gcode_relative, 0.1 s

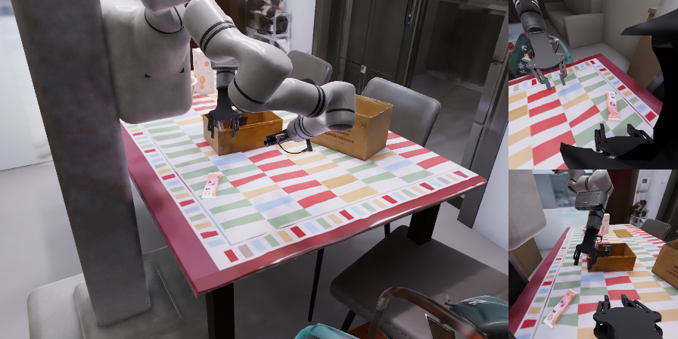R 266 -163 139, 5 82 -57, 100 -6 0, 30. L 193 4 110, -33 -55 -77, -86 51 0, 53. Camera -262 -1012 622, 42 76 -49, 88 -48 1

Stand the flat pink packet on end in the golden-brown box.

T2 G91 G1 X-4.7 Y-6.9 Z-6.9 A-0.3 B0.1 C-0.2 S52.0
